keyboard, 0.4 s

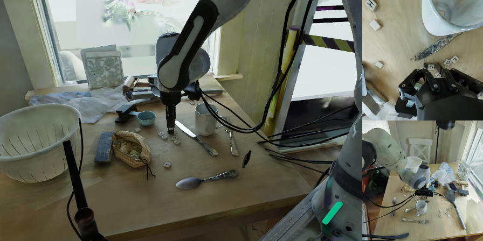R -36 545 792, 0 100 0, 2 0 -100, 37. Camera 558, 0 54 84, 100 0 0

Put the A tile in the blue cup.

> a1 f1 w1 x37
